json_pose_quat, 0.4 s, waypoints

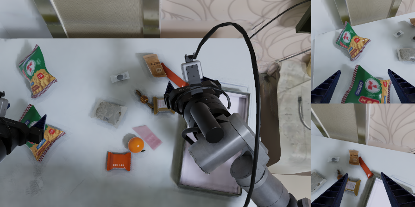R 503 -106 158, 77 22 -59, 27 -96 0, 74. L 431 309 120, 76 -24 -60, -30 -96 0, 103. Camera 133 -31 1027, 33 0 -94, 0 -100 0
{"right": {"position": [0.503, -0.106, 0.158], "rotation": [0.063, -0.884, -0.123, -0.446], "gripper": 0.074}, "left": {"position": [0.431, 0.309, 0.120], "rotation": [0.067, 0.884, -0.134, 0.443], "gripper": 0.103}}

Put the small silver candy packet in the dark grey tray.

{"right": {"position": [0.544, 0.043, 0.082], "rotation": [0.067, -0.892, -0.129, -0.429], "gripper": 0.073}}
